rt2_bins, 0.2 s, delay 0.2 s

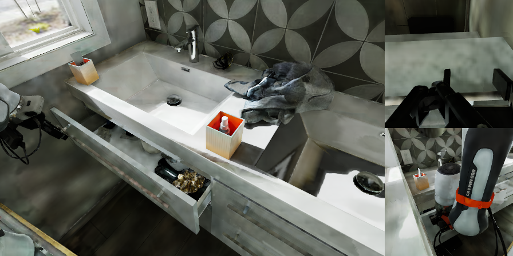R 373 270 -135, 34 -5 -94, 19 98 2, 54. Camera 111 -489 444, 62 35 -71, 44 -89 -5

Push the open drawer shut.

0 145 125 128 127 123 128 90
